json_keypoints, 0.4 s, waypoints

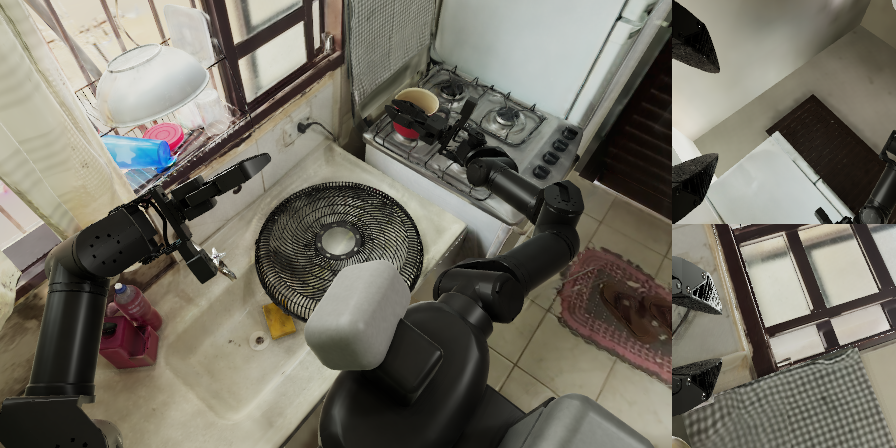R 505 -648 417, 98 12 16, 17 -94 -31, 45. L 379 -102 727, -37 -90 24, 60 -42 -68, 80. Camera -43 214 1265, 38 -43 -82, -75 -66 0
{"right": {"points": [387.7, -663.0, 398.5, 499.8, -617.5, 427.3, 510.8, -678.8, 407.0]}, "left": {"points": [422.7, 5.7, 698.8, 408.7, -123.4, 692.9, 349.0, -81.3, 761.2]}}

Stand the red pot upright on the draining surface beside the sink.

{"right": {"points": [410.4, -653.7, 410.3, 518.5, -592.5, 416.1, 534.6, -654.2, 403.6]}, "left": {"points": [423.2, 5.5, 698.4, 408.9, -123.6, 693.2, 349.2, -81.1, 760.9]}}
